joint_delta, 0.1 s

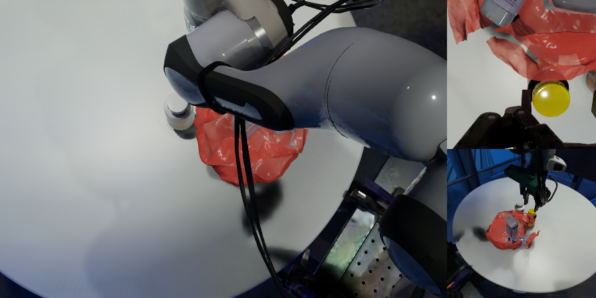R joints -4 19 -11 -119 6 134 -13, 562 -148 143, -1 0 -100, 8 100 0, 58. Camera 314 199 1184, 14 -21 -97, -83 -56 0

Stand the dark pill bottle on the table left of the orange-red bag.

R499528501522501510498499
